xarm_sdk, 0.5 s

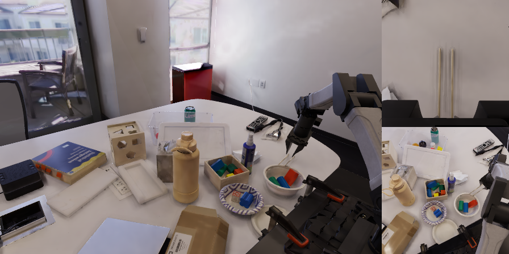R 385 -374 78, 21 -23 -95, -97 -19 -17, 23. Camera 35 516 625, 66 -60 -45, -66 -75 2
arm.set_servo_cartesian([384.6, -373.7, 77.8, -169.8, -15.3, -81.7])
arm.set_gripper_position(261)

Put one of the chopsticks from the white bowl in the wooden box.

arm.set_servo_cartesian([379.2, -377.8, 56.4, -170.5, -14.5, -82.1])
arm.set_gripper_position(273)
